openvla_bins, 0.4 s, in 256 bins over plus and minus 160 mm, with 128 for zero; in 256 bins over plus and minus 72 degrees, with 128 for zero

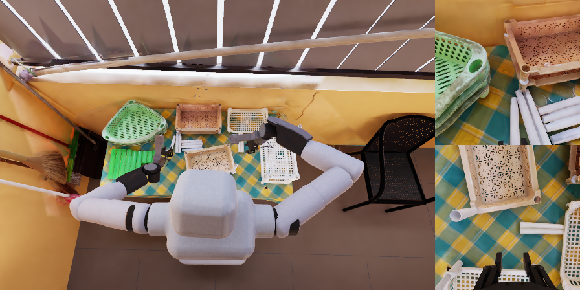R 159 17 1175, -22 31 93, -2 -95 31, 31. L -290 19 1307, 11 -44 89, 99 16 -4, 26. Camera 1309, 1 -31 -95

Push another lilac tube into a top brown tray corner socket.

128 128 128 128 128 128 115 131 123 134 128 129 130 96
